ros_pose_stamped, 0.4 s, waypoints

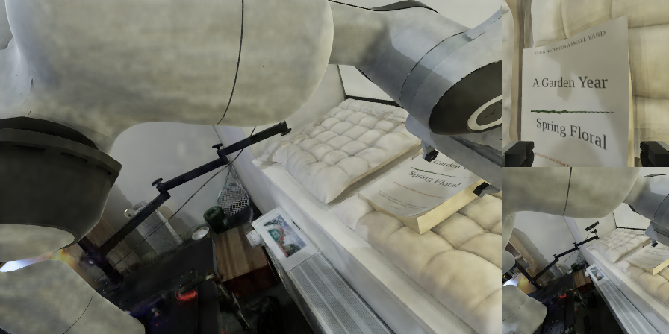R 711 -30 113, -8 41 -91, 18 -89 -42, 78. Camera 413 -374 445, -2 90 -43, 91 -17 -39
pose: {position: {x: 0.7108, y: -0.0302, z: 0.1127}, orientation: {x: -0.972, y: -0.096, z: 0.021, w: 0.214}}
gripper: {position: 0.0780}

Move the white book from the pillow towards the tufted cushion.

pose: {position: {x: 0.7007, y: -0.0241, z: 0.1182}, orientation: {x: -0.989, y: -0.095, z: 0.010, w: 0.111}}
